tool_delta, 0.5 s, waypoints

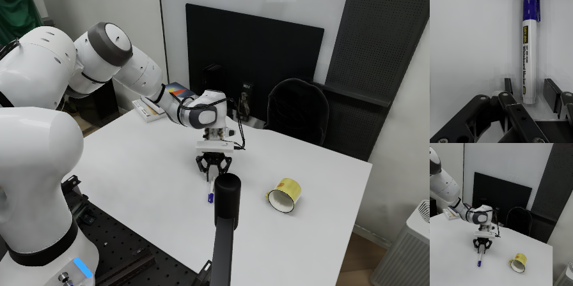R -4 793 811, -1 94 -34, -100 1 7, 38. Camera 809, 0 60 80, 100 0 0

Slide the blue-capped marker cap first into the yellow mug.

R504502499499501500501
